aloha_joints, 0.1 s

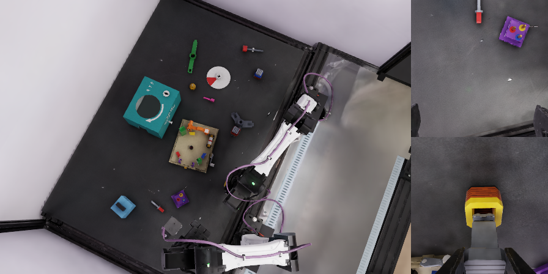R joints 77 129 112 -68 15 -107, 146 134 75, 26 2 -96, -6 100 1, 25. L joints 29 69 79 -84 15 42, 217 373 241, 36 -10 -93, -26 -97 0, 80. Camera 192 275 1369, 9 -20 -98, -90 -43 0
[0.510, 1.200, 1.373, -1.458, 0.262, 0.725, 0.92, 1.347, 2.254, 1.961, -1.188, 0.255, -1.868, 0.28]

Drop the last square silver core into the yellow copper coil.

[0.510, 1.200, 1.373, -1.458, 0.262, 0.725, 0.93, 1.350, 2.250, 1.950, -1.180, 0.254, -1.862, 0.00]
